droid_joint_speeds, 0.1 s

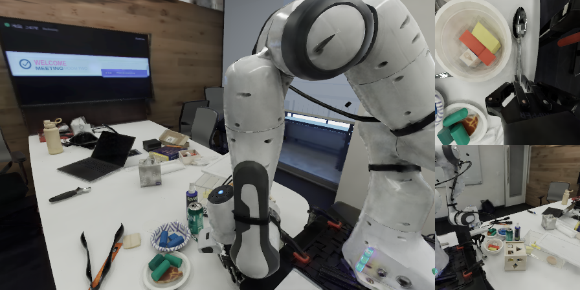R joints 59 46 -10 -145 20 179 -60, 279 205 26, -1 -22 -97, -100 -1 1, 18. Camera -39 578 640, 71 -62 -33, -65 -76 2

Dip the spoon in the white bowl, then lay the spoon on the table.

[-0.01, 0.03, 0.01, 0.02, 0.01, 0.01, 0.00, 1.00]
